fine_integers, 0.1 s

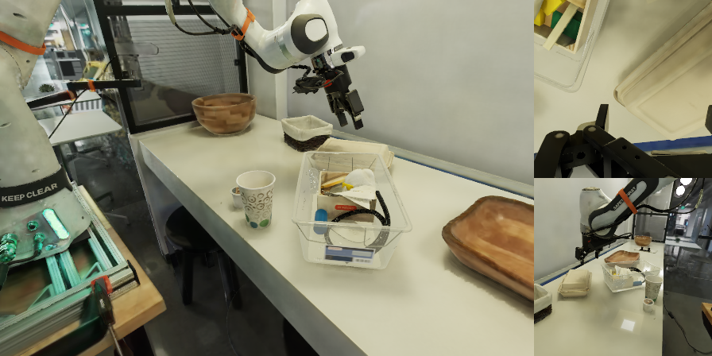R 721 -267 159, 19 -33 -92, 50 84 -20, 88. Camera 28 -699 410, 57 68 -46, 75 -66 -5
72134,-26651,15890,6994,27508,-4015,8840

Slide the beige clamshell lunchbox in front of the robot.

76700,-28655,14572,7813,25815,-4007,8840
